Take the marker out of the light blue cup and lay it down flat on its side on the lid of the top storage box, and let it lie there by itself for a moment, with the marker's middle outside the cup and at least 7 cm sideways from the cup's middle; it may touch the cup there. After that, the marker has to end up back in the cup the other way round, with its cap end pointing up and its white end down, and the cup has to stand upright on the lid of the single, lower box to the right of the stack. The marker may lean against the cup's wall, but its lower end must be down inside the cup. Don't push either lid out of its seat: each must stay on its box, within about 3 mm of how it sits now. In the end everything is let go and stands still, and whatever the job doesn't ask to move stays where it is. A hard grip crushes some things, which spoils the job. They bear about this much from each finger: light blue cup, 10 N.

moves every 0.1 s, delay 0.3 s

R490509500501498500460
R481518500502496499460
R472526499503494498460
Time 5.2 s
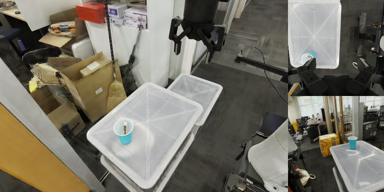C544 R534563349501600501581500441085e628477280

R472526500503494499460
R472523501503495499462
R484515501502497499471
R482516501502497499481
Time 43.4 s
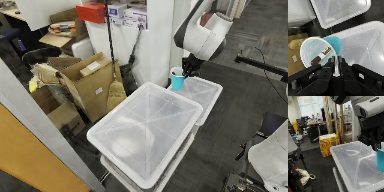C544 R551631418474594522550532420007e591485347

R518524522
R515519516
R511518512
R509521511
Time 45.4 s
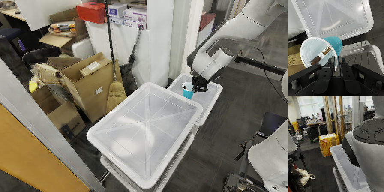C544 R575679437474594521550532419007e612528378

R509537497
R509529498
R508523501
R507524501
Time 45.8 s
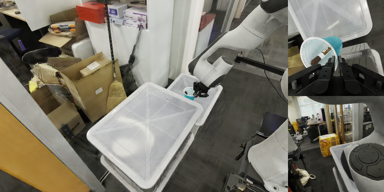C544 R579691437474594521550532419007e616539380

R510537498
R509528497
R512521503
R513519504
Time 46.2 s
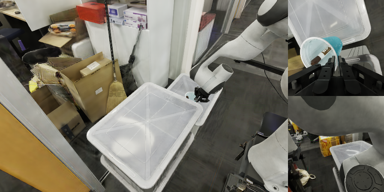C544 R583702436474594522550532419007e619550380

R516526501
R512521499
R509511502
R508507504
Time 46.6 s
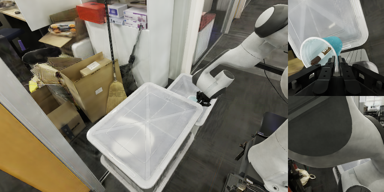C544 R588712437474594522550532419007e621559379

R510509502
R509509500
R506506501
R503504501
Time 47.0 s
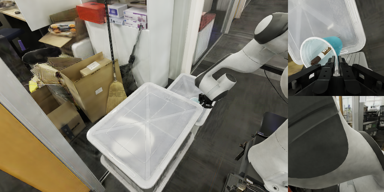C544 R593717438474594522550532419007e622564378

R503504500
R504505499
R506506500
R505505501
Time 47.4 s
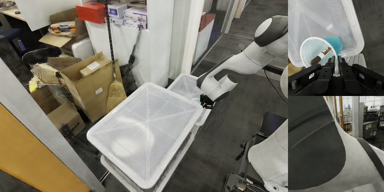C544 R596719438474594522550532419007e623566377

R502503500
hold
R498501498
R499501499
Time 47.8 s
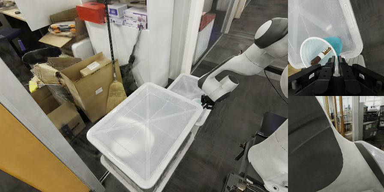C544 R598721439474594522550532419007e624568377

hold
hold
hold
hold
hold
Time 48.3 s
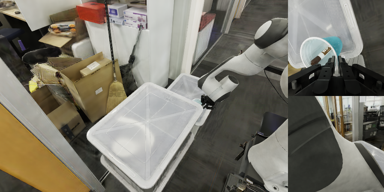C544 R598721439474594522550532420007e624568377

R500505500
R500510500
R500512500
R500510500
R500504501
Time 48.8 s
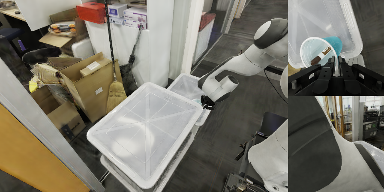C544 R598722438474594521550532420007e624569377

R500504501
R500506501
R500508500
R500506500
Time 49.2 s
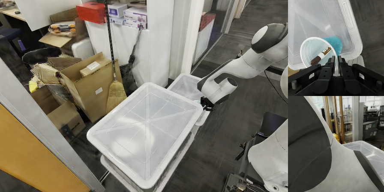C544 R598725438474594521550532420007e623572376

R500503501
R500501501500500500515
R500501501500500500515
R500501500500500500512
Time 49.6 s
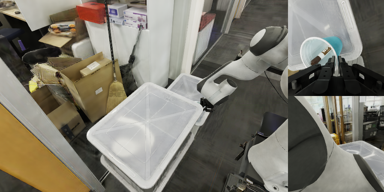C544 R598727438474594521550532420007e622574376

hold
hold
hold
hold
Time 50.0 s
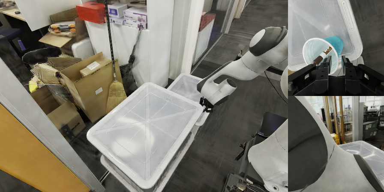C544 R598728438474594521550532420022e622574376

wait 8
R502490498
R504480495
R492470498
R478469501
R474479503
R482487502
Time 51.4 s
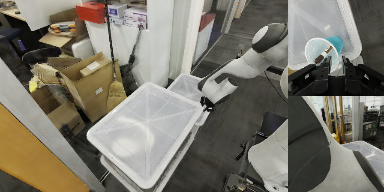C544 R598723438474594522550532420022e623571377

R497495499
R503498499
R502499498
hold
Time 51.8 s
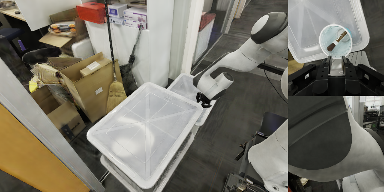C544 R590715440474594522550532420022e620563379

hold
hold
hold
hold
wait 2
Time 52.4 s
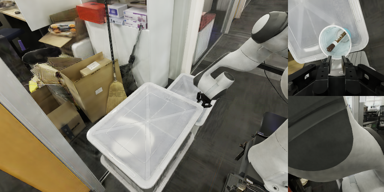C544 R590715439474594521550532420022e620563379

hold
hold
hold
hold
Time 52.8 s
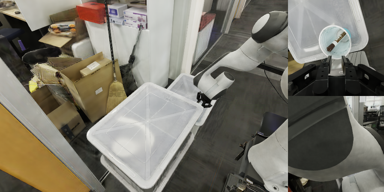C544 R590715439474594521550532420022e620563379

hold
hold
hold
hold
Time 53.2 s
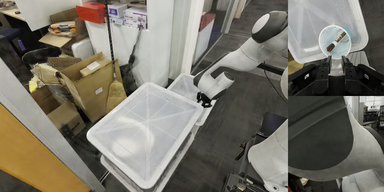C544 R590715439474594521550532420022e620563379

done
